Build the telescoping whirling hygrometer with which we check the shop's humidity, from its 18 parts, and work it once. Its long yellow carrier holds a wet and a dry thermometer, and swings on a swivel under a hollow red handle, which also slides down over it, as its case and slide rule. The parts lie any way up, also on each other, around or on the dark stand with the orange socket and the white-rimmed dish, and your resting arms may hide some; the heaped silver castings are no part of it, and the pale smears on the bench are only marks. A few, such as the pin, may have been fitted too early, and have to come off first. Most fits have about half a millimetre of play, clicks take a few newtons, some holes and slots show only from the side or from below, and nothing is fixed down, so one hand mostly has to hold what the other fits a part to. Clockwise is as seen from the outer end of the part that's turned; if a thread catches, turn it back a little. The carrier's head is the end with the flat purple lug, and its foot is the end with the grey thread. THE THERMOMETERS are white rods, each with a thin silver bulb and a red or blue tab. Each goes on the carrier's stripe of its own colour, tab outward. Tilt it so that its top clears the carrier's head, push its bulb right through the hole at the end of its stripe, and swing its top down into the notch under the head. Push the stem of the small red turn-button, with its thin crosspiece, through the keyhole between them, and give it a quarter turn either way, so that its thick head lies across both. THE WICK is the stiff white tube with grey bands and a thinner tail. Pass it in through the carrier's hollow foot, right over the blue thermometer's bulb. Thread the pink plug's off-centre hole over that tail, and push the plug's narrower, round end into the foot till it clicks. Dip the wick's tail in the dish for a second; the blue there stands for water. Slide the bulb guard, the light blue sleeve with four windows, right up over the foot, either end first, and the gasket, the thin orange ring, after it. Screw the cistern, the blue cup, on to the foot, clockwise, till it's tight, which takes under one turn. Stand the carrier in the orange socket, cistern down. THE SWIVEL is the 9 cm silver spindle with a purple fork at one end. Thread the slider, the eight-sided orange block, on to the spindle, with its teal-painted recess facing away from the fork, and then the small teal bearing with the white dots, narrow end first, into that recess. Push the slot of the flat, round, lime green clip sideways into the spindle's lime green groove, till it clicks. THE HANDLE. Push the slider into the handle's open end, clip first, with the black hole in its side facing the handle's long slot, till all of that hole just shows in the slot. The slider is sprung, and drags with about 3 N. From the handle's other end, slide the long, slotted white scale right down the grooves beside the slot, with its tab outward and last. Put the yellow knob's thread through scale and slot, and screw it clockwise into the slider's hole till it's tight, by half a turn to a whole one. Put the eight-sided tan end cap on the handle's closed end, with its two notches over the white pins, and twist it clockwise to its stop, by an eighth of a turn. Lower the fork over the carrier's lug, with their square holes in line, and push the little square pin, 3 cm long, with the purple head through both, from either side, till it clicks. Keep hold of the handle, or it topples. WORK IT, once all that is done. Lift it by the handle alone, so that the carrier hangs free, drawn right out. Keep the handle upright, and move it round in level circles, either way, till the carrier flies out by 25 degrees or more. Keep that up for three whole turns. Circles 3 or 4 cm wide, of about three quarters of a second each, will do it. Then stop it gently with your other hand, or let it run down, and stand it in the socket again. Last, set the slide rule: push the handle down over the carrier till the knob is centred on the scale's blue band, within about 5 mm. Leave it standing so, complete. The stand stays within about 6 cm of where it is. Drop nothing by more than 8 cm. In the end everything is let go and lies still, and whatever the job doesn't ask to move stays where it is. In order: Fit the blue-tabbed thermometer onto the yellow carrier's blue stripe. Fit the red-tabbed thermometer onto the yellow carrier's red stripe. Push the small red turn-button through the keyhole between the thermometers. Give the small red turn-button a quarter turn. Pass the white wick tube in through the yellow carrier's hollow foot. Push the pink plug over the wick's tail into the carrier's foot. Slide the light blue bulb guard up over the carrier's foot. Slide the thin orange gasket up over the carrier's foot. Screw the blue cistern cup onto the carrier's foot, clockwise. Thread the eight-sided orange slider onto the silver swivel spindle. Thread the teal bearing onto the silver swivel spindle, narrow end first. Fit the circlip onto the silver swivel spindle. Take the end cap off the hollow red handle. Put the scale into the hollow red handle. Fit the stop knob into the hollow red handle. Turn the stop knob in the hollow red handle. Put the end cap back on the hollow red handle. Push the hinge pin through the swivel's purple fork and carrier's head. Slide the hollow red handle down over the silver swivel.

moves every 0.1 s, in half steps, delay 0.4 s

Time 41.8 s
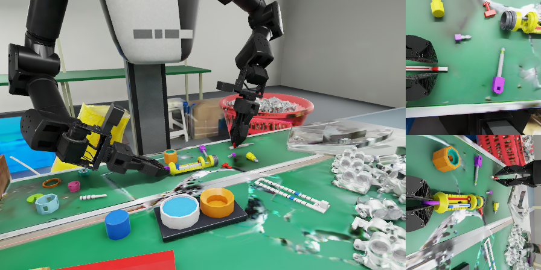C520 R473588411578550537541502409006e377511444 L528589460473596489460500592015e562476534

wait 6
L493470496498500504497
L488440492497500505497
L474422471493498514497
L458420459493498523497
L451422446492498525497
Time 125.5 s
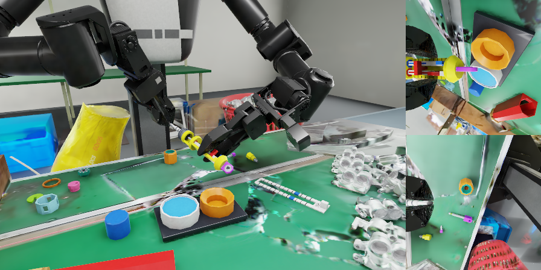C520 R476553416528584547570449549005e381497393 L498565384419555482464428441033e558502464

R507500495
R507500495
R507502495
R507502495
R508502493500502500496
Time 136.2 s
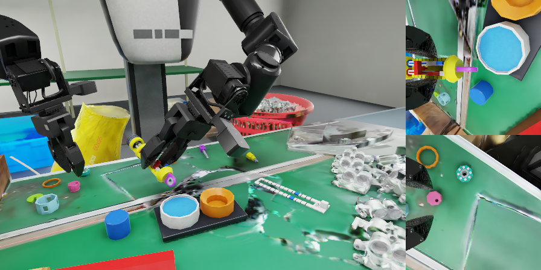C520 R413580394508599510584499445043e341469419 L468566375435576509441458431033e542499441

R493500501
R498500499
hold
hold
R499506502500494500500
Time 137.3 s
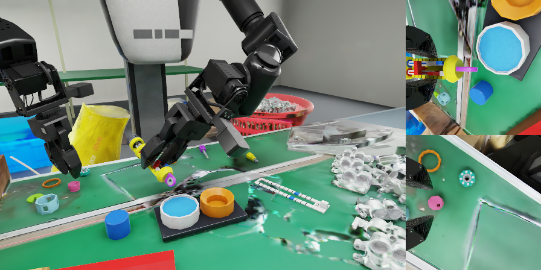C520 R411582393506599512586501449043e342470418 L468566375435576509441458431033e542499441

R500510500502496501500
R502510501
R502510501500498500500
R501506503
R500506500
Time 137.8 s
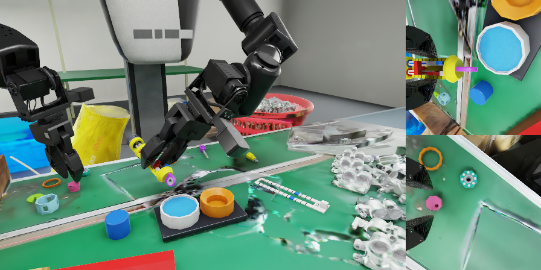C520 R412585394506599513588501453043e343472418 L468566375435576509441458431033e542499441

R502508501
R502510501
R502510501
R502508501
R502508501
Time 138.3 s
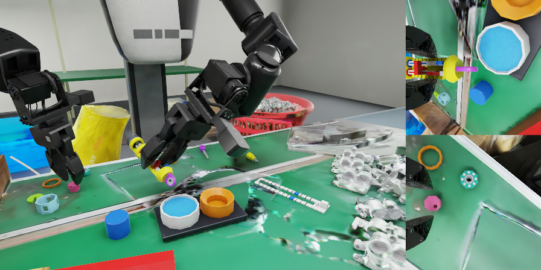C520 R412587394505599513589502454043e344475418 L468566375435576509441458431033e542499441

R502506501
R502504501501500498492
R502502501501498498492
R500500500500500500494
hold
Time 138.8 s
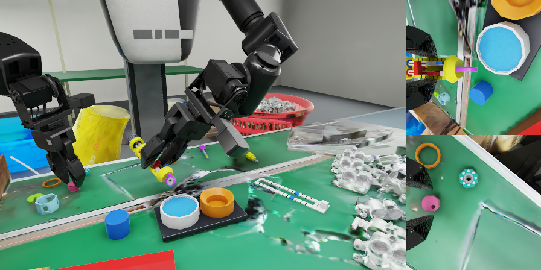C520 R412589394505599513589502454043e344476419 L468566375435576509441458431033e542499441

hold
hold
hold
R500500500500500500476
R500500500500500500476
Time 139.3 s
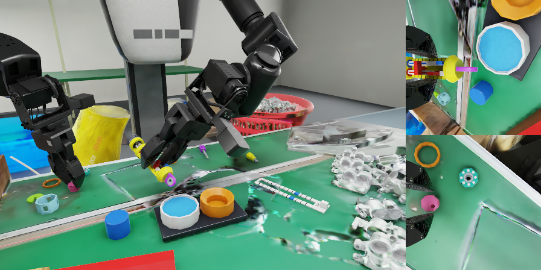C520 R412589394506599513589501454036e344476419 L468566375435576509441458431033e542499441

R500500500500500500482
R500500500500500500486
R500500500500500500486
R500500500500500500486
hold
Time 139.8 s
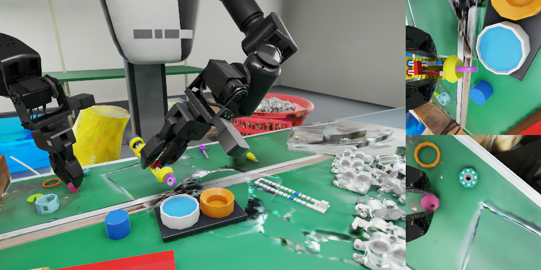C520 R412589394506599513589501454027e344475419 L468566375435576509441458431033e542499441

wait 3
R506470501493496501490
R510442503487494500490
R521442506478490500490
R526456511470486501490
R533462523470484498490
R531466527470482498490
R532466530470482496490
R534466531470482496490
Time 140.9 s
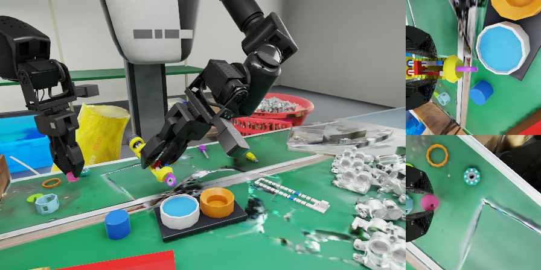C520 R415578393504600496592494460027e341470419 L468566375435576509441458431033e542499441

R531466531471482495490
R532468534472482493490
R529468535474480494490
R529470535475480492490
R529470530474478489490
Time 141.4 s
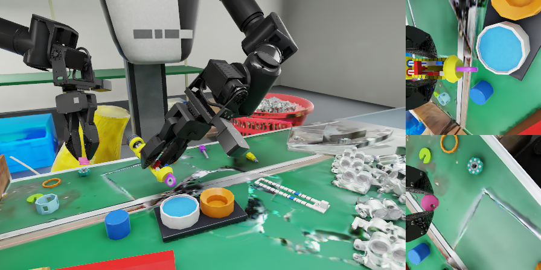C520 R424568396510594466596482480027e340470426 L468566375435576509441458431033e542499441

R526474533476478490490
R525478530476478490490
R525480526477478488490
R522482522477478488490
R522484518475478487490
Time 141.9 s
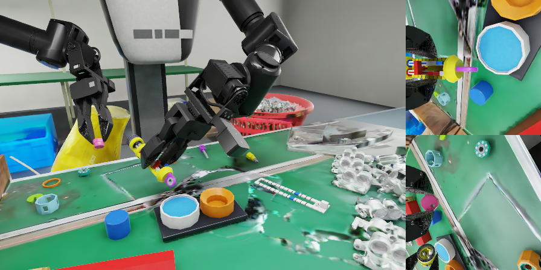C520 R431560401525581447596473503027e339469434 L468566375435576509441458431033e542499441

R520490514476480490490
R517494511479482492490
R513496505486486493490
R513498497485488495490
R514498494483488494490
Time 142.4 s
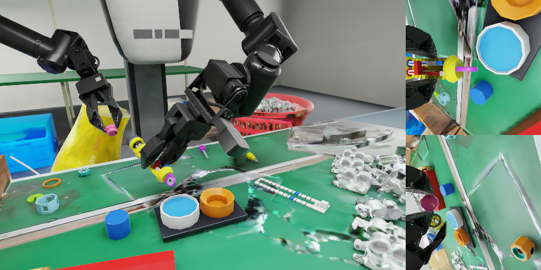C520 R439553406547561436588466533027e338468439 L468566375435576509441458431033e542499441

R514500494485488495490
R512502495488490496490
R510502494493494496490
R508504493
R507502490498498499490
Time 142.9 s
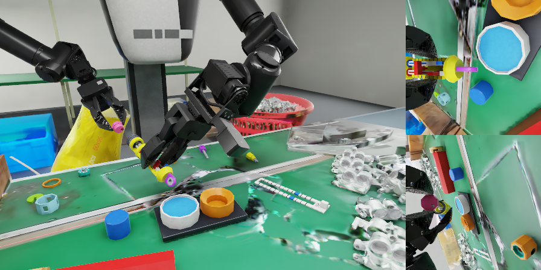C520 R443552406558548435581467548027e339470441 L468566375435576509441458431033e542499441

R508502493
R506502492498498499490
R506502492
R506504492496500498490
R507502495
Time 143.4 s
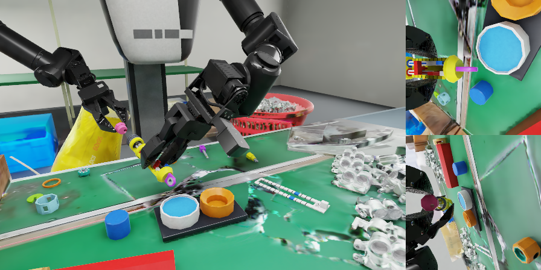C520 R445552404561545435579468552027e340472441 L468566375435576509441458431033e542499441

R505502494498498499490
R507502495
R505504494
R506502492498498499490
R506502492
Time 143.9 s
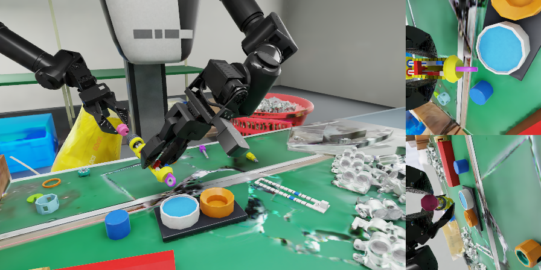C520 R447552403562543435578468553027e340474442 L468566375435576509441458431033e542499441

R505502494
R502502496
hold
hold
hold
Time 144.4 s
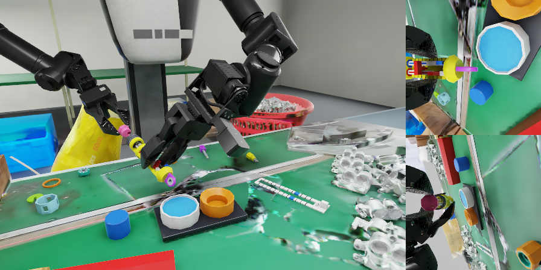C520 R448553401563543436577468555027e341474441 L468566375435576509441458431033e542499441

R504502493498500499490
R509506487496502498490
R510506485
R511506488
R506504492
R506502492
R508504493
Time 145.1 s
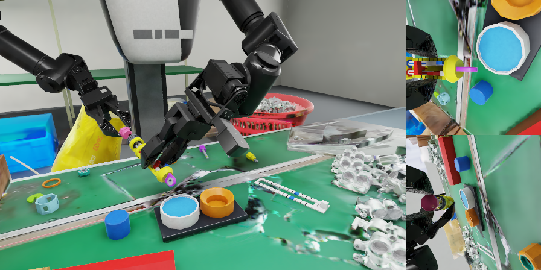C520 R450554399563541434578468555027e342476442 L468566375435576509441458431033e542499441

R509502491
R508502493
R508500493
R508500493
R508500493
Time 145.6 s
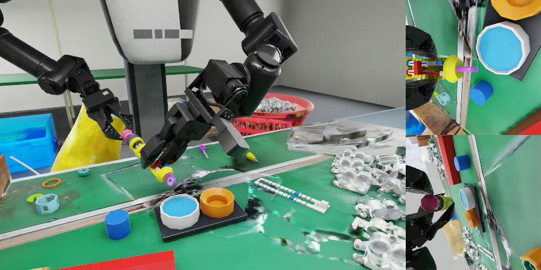C520 R452555397563541434578468555027e343478443 L468566375435576509441458431033e542499441

R507500495
R507500495
R507502495
R506502492
R504502496
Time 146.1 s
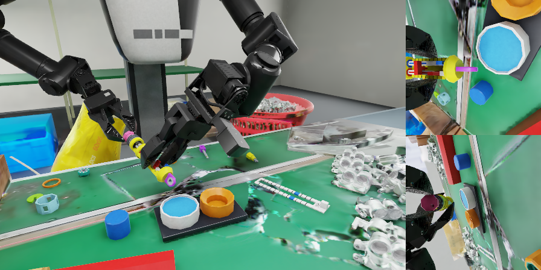C520 R453555395563541434578469555027e343480442 L468566375435576509441458431033e542499441

R504502496
R504502496
R505504494
R505504494
R504502496
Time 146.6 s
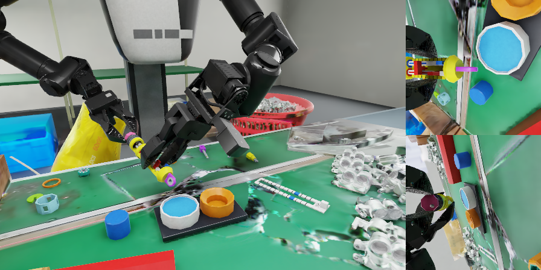C520 R454556394563541434577468555027e344481442 L468567375435576509441458431033e542499441

R502500496 L495498502
L495498502
L495498502
L495498502
L495498502
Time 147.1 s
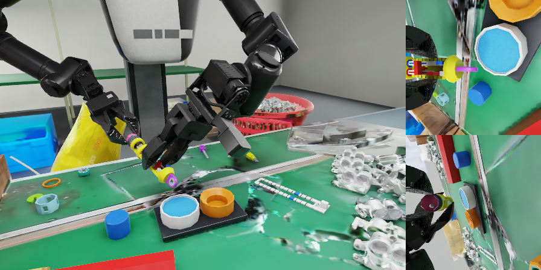C520 R455556393563541434577468555027e344482442 L468567375436576509441459430033e542499441

L495498502
L495498502
L495498502
R502500496500500500514 L495498502
R502500496500500500510 L495498502
R501498498500500500507 L495498502
L496498500
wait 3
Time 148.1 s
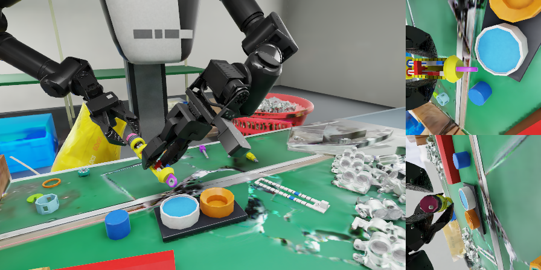C520 R455556393563541434578468554035e344481442 L468566375435576509441458431033e542499441

hold
L503502499
R492496507
R484490514
R486494515
R484496514503504499500
R480492517504506500500
R478492522506506501500
R478490521507506499500
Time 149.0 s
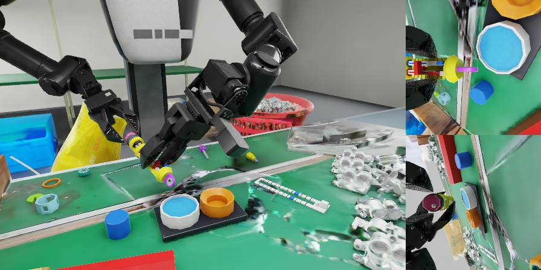C520 R454555395563541435577468555035e343479442 L467566375435576509441458431033e542499441

R481494515507506499500
R479498512512512499506 L511496492488500496490
R475500510518520500507 L519490485475500492490
R477500511518518500505 L519488489476502495490
R479500507517518497500 L515486492478502495490
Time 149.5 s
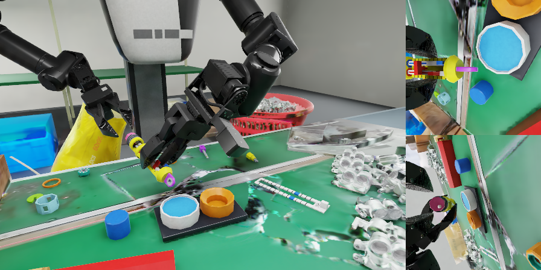C520 R449552399560544433580465549035e341476443 L467566375435576509441458431033e543499442

R474504503519520498500 L520488488474502494490
R479504503518518500500 L517486488476500495490
R479504498516518499505 L519486489479500494490
R476510495516520499505 L519486489476502495490
R474510494516518499500 L520486488476500495490
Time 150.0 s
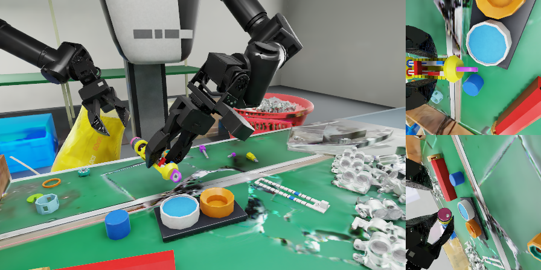C520 R443553400549554431586459529041e340473444 L472564371440580492438448442033e549499447

R476510490516518499508 L519488489479500494490
R477512488518518500507 L517484488478500495490e527494522
R478512487516518499505 L520484488476500495490e526492524
R485506490510512498500 L515492496485502495490
R485510490509512500500 L511492496487502495490
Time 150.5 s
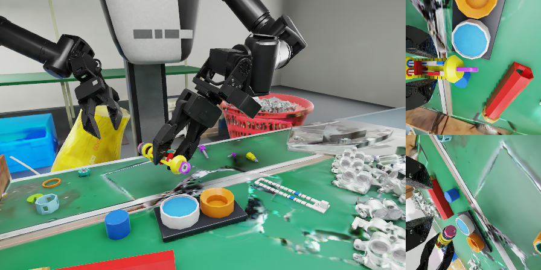C520 R437555399539563433589456510046e340472444 L477561367445580477434441452033e554499453

R479514489513514500500 L513490491480502495490
R479512485516516499500 L518488491479500494490
R484508487512514499500 L514490494484500496490
R487508487509512500505 L512490495486500497490
R482514487512514499505 L516490490482500495490
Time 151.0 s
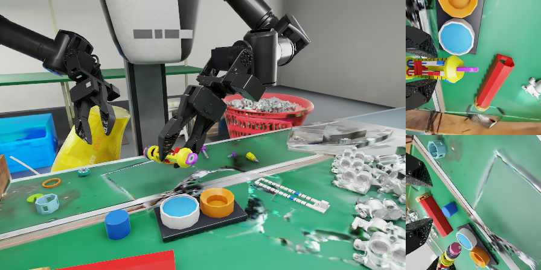C520 R432558396530572437589455491051e339471443 L481558363449577461431437465033e559498458

R480514481513516500500 L516488490480500495490
R482512482512514499500 L514490494482500495490
R485510481510514498500 L512490495484500496490
R482514482513514500500 L513492493482500495490
R483514480513514500500 L513490491480500495490
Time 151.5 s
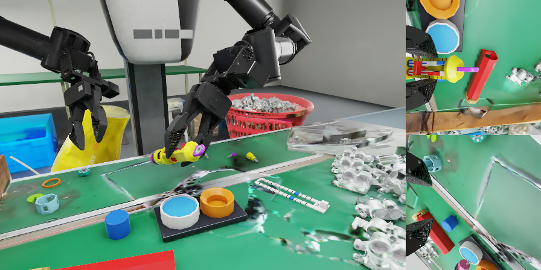C520 R427562393522579443587458474055e339471440 L485556360453572449428435476033e562498463

R484510478509514500500 L513492496484500496490
R483512480512514499500 L511492496484502496490
R482514482513516500500 L512494495482500495490
R482512478511516501500 L511494496480500495490
R485512481512514499500 L507496499483500494490
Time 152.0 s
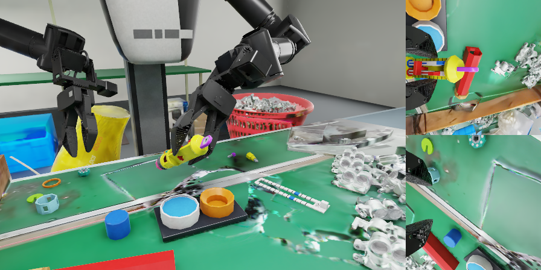C520 R422565389516585450583461459055e340472437 L489553358455564437425435487033e564498468

R483514480512514499500 L508496497485500495490
R482514478512516499500 L508494497482502495490
R481516479513516500500 L511494496480500495490
R485512481511514501500 L507498499484500496490
R483512480511516501500 L504498502484502496490
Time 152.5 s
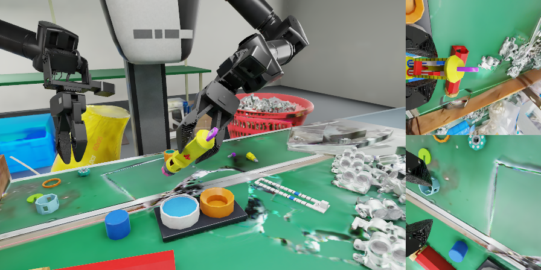C520 R418569385510591459576466444055e340473434 L492551355458555427422438498033e565499473

R482516482513518500500 L507500499479500494490
R482514478514518498500 L509502500479500494490
R488508483509512500500 L503508504488500496490
R487508482511514501500 L506506501487500495490
R486514488516518499500 L504502500479500494490
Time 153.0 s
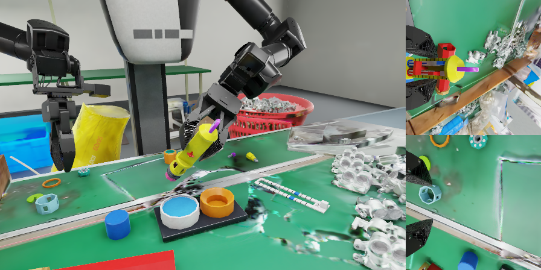C520 R414573381505595469567474430055e341475431 L494548353460542418419443510033e564500477

R484512478513518500500 L501508503478500495490
R491508487509512500500 L496510504487500498490
R494506490507510499500 L498516504496500500490
R492508494509510500500 L498516499494500499490
R491508491509512500500 L500522500
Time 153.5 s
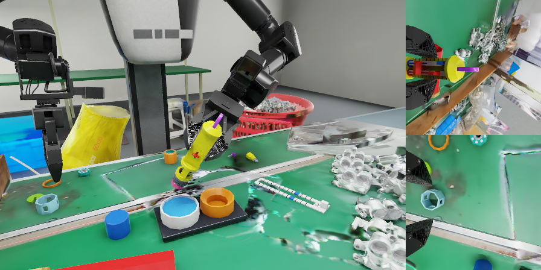C520 R410576377501598481557484419055e343478430 L496548353462528412416450521033e562502480

R493506492507510499500 L496520503496500498490
R495506493507510499500 L497514501494500499490
R494506495507508499500 L497516501
R496504496504506500500 L499514502498500499490
R495504497504506500500 L498508499
